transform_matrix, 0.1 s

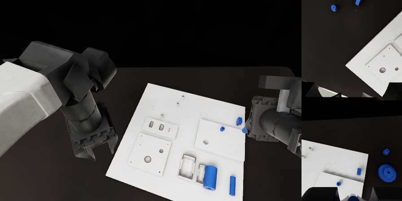R 409 -307 120, 72 -6 -69, -8 -100 0, 13. L 326 81 144, 4 3 -100, 42 -91 -1, 40. Camera 175 -36 559, 59 0 -80, 0 -100 -1
right matrix: 0.687 -0.081 0.722 0.409 -0.053 -0.997 -0.062 -0.307 0.725 0.004 -0.689 0.120; gripper: 0.013
left matrix: 0.905 0.422 0.045 0.326 0.422 -0.906 0.027 0.081 0.052 -0.006 -0.999 0.144; gripper: 0.040

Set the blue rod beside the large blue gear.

right matrix: 0.696 -0.220 0.684 0.400 -0.156 -0.975 -0.155 -0.354 0.701 0.001 -0.713 0.107; gripper: 0.000
